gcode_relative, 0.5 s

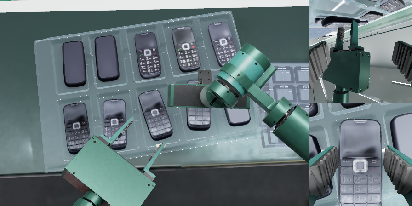R 451 -104 67, 38 2 -92, -3 -100 -4, 54. L 343 19 129, 79 -55 -26, 60 77 20, 72. Camera 25 6 1051, 39 -1 -92, -3 -100 0

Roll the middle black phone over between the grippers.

T1 G91 G1 X-20.3 Y18.2 Z44.0 A8.6 B11.4 C-32.0 S43.7
T2 G91 G1 X9.5 Y-31.0 Z-5.0 A0.0 B0.0 C0.0 S72.1
